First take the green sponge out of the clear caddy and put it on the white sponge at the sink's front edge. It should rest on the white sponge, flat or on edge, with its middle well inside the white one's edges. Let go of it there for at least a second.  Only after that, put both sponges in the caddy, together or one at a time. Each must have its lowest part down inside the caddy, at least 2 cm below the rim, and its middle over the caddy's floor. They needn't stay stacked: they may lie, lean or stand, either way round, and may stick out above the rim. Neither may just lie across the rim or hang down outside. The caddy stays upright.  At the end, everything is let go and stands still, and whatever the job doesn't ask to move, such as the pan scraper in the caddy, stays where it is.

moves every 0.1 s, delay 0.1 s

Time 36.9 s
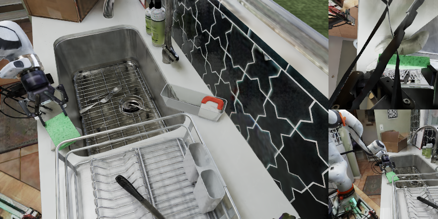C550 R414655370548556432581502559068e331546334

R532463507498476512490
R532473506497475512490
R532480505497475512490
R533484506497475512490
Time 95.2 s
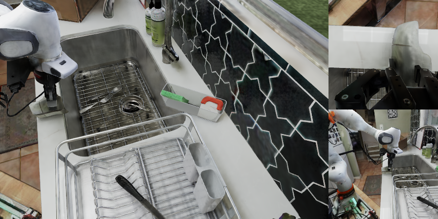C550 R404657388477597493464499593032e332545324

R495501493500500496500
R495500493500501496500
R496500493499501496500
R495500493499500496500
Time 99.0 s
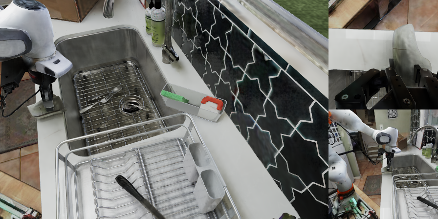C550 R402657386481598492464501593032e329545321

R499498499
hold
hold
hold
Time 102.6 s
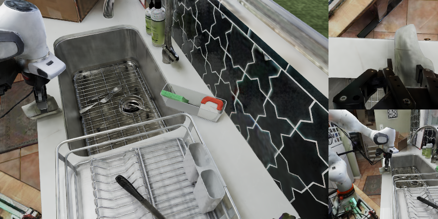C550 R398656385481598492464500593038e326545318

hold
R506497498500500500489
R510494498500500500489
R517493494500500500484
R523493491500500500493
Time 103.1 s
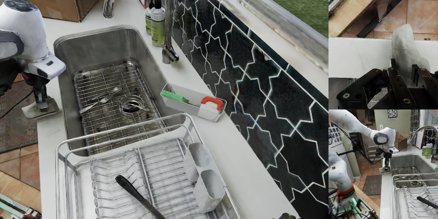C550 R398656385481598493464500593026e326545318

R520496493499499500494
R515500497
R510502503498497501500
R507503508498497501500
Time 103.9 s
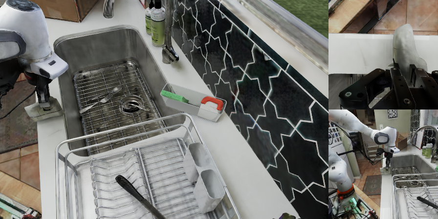C550 R401656385482598493465500594019e327545319

R503514515
R503515514
R504513511
R504513509
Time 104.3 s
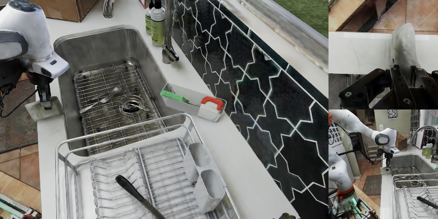C550 R400658388482598493464500593019e328545321

R504513508
R505512507
R505513506
R505514505
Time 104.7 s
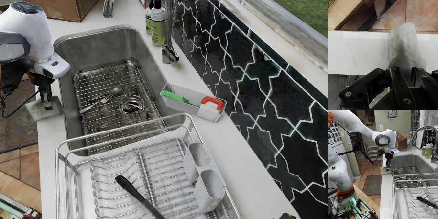C550 R400660389482598493464500593019e329545322

R504516504
R504517503
R503515502
R503513501
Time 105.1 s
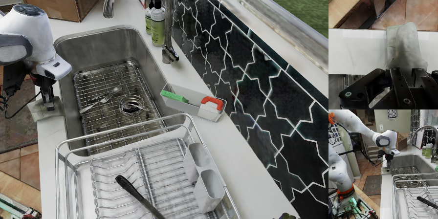C550 R400662390482598493464500593019e330545323

R502510501
R502508501
R502507501
R502506501
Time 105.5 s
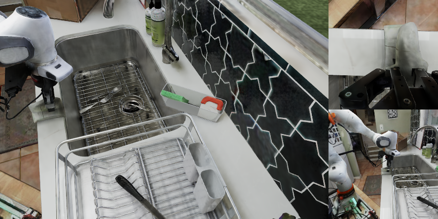C550 R400663390481598493465500594019e331545324

R502506501
R502504502
R502502501
R503500501
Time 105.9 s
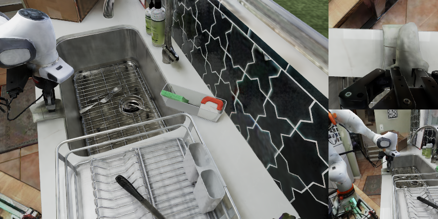C550 R400665390481598492464500593019e332545325

R503498501
R503498501
R502498500
R501498500
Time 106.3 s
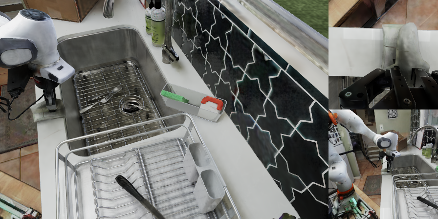C550 R401665391480598492464501593019e333545325

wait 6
R500499498
R500499498
hold
hold
hold
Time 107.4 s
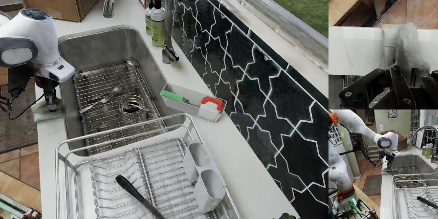C550 R401665391480598492464500593019e333545325

hold
hold
R500499498501500500516
R501498497501500500516
R498497496501500500514
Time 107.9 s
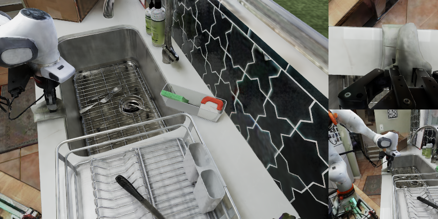C550 R401665390480598492464501593026e333545325

R494497495
R493497495
R490496495
R488495494
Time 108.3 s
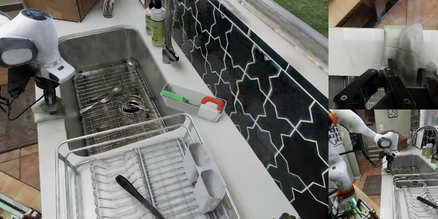C550 R401665390480598492465501594036e333545325

R487495493
R488496494
R489497495
R491498496
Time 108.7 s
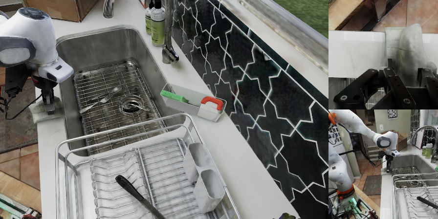C550 R400664389479597491464501593036e332545324

R492499496
R493499497
R493500497
R494499497
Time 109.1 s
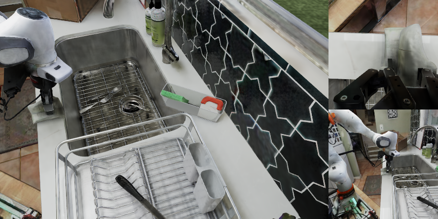C550 R399664389479598492464501593036e331545323

R495499499
R498499500
hold
R501501502
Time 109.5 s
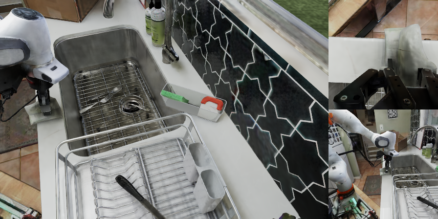C550 R397663387480598492464500593036e329545321

R502502503
R502502502
R502502502
R502502501
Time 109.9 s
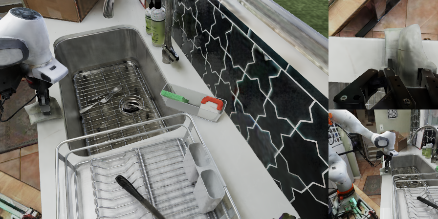C550 R397663388481598493464500593036e329545321

R502502501
R501502501
R501502501
R501502501
R501501501
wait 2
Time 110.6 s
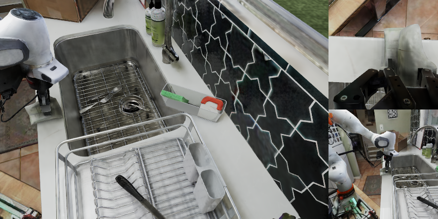C550 R397664388481598492464500593036e329545321

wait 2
R501499501
R504500503
R507502504
R509506504
R509511504
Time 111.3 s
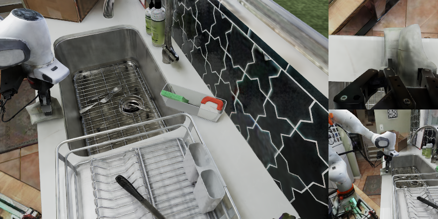C550 R398664388481598493465500593036e330545322

R507511503
R504509502
R503506501
R502504500
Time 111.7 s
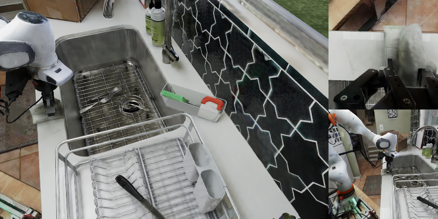C550 R400666389481598493465500594036e332545324

R501504500
R501504500
R500505502500499500509
R499506504500499500509
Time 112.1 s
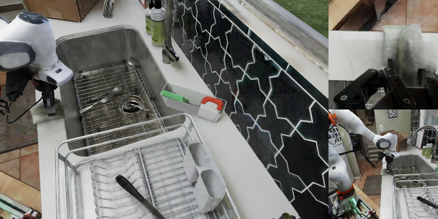C550 R400667389480598493465500594037e332545324

R498507506500499500516
R497507506500499500508
R496508507500499500515
R495509508499499501508
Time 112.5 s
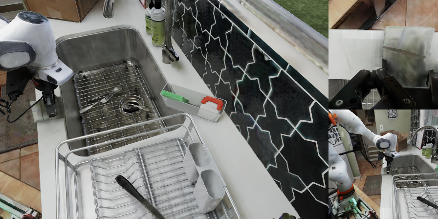C550 R400667390481598493465500593054e332545325

R494509509499500501517
R494509510499500501509
R495508510500500500516
R495506510500500500508
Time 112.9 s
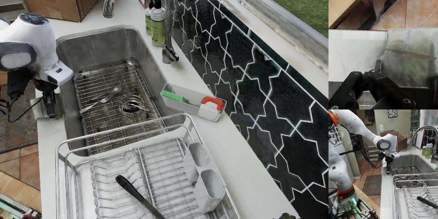C550 R398669392481598492464500593072e333545326

R496503508500500500507
R496502506
R498501504
R498502503
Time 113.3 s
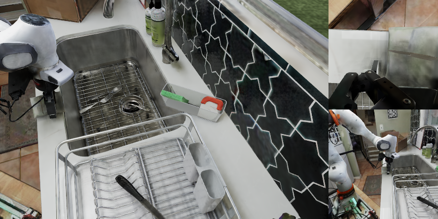C550 R398670393481598492464500593079e334545327

R500500500
hold
hold
hold
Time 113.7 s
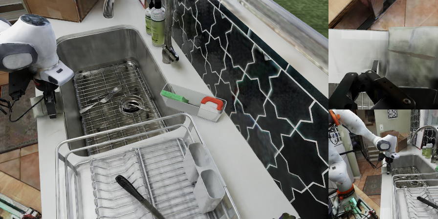C550 R398670393481598492464500593079e334545327

hold
hold
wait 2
R500491501500500500492
R501483502500500500492
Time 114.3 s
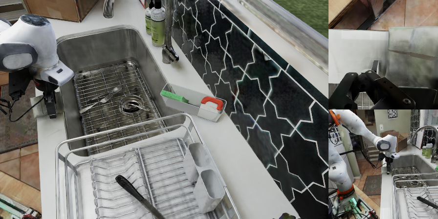C550 R398670393481598493464500593078e334545327

R501474502500500500477
R499468500499500500484
R497468499499499500470
R495471498499499500481
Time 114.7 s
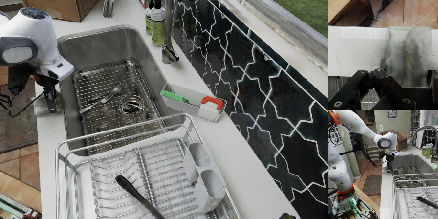C550 R399665395481598493464499593056e334545327

R494480498499499500470
R494487498499500500477
R493496500499500500487
R492501503498500500487
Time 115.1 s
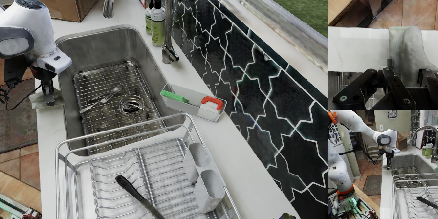C550 R399660396481598494464499593038e332545325

R492504505498499501487
R492507506
R494508505
R496509505
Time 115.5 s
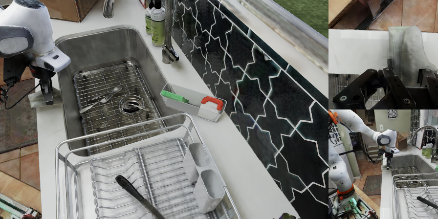C550 R397661398481598493464500593038e332545325

R497509505
R498508506
R498508506
R498508505500500499490
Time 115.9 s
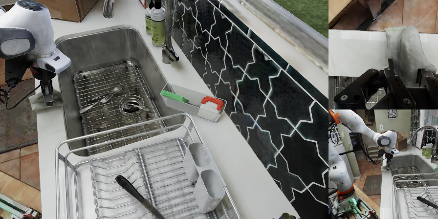C550 R396663399480598492464500593035e334545327

R498507504501500500490
R498505503501500500490
R498503502
R498503501500500500492
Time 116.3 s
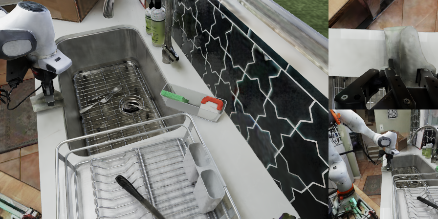C550 R396665400481598492464500593028e334545328

R497502500
R497502500
R498502500
R498502500
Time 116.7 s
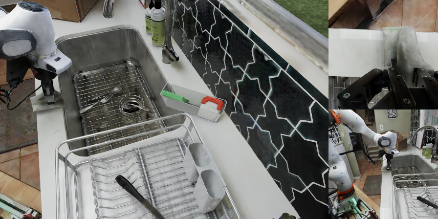C550 R396665400481598492464500593025e334545328

R499502499
R500502499
R500501498
R500501498
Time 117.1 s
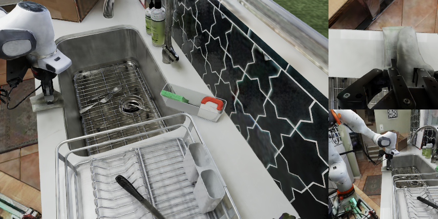C550 R396665400480598492464500593025e334545328

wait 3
R500503499
R500505499
R500507499
R500508499
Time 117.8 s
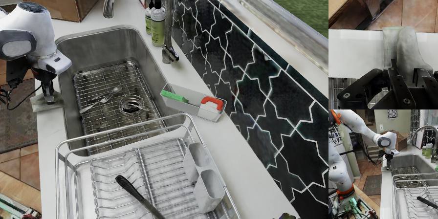C550 R396665400481598492464500593025e334545328

R500507499
R500506499
R500505499
R500505499
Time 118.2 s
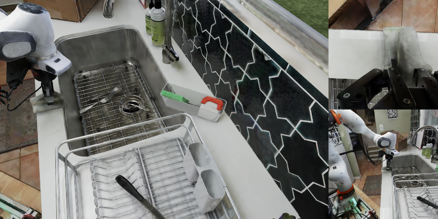C550 R396666400481598492464500593025e334545328

R500505499
R500505499
R500505499
R500505499
R500505501
R499505502
R499506504500500500505
R498506505500500500505
R497506507500500500511
R497506507500500500507
